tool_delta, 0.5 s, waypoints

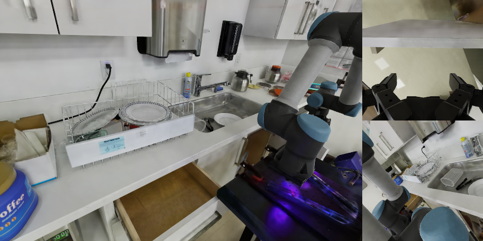R 926 531 976, 22 97 3, -14 0 99, 85. Camera 538, 4 49 87, 100 -8 0

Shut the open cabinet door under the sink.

R507501526500500500420
